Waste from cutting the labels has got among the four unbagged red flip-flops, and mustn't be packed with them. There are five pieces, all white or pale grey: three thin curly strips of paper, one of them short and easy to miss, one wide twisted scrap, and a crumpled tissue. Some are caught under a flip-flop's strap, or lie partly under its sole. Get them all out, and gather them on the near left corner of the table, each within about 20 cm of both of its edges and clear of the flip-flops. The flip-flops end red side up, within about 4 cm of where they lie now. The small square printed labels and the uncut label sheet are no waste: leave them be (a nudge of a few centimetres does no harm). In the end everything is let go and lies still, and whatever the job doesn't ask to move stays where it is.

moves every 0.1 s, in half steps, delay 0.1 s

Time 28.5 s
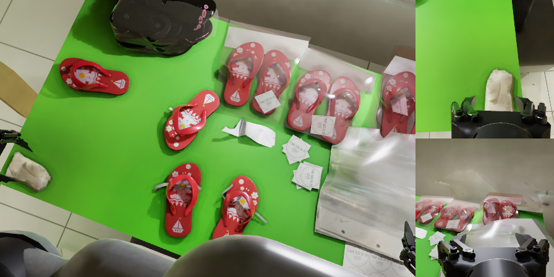C576 R596716268508557582599501489091e556651123 L396763305532594486459500409071e357642246

L617476557495520498483
L618492555495518498489
L615500552493520499485
L605502549494520500490
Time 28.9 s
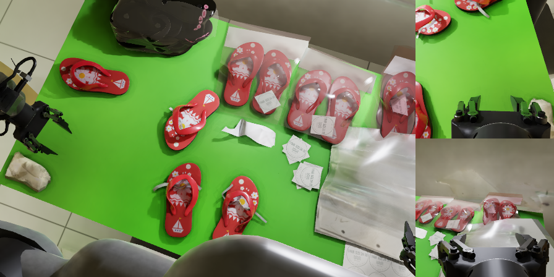C576 R596716268508557582599501489091e556651123 L422759318534592479448500415053e364632275

L598506548495516504485
L605508543497512503489
L613504553501510502484
L616502556502510499489
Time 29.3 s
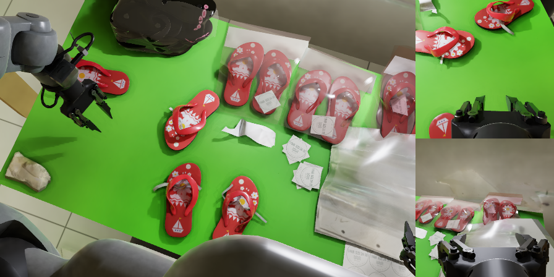C576 R596716268508557582599501489091e556651123 L444759328530592475440498420036e384619307

L614502555504510498486
L614502555504508498490
L593502546502504499494
L569504536
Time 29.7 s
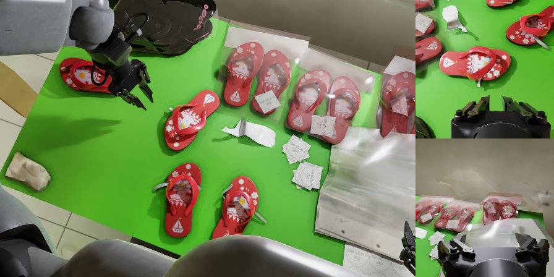C576 R596716268508557582599501489091e556651123 L467759339530592475436500423022e400621320

L529506518
L509502505
L495502498
L497502497
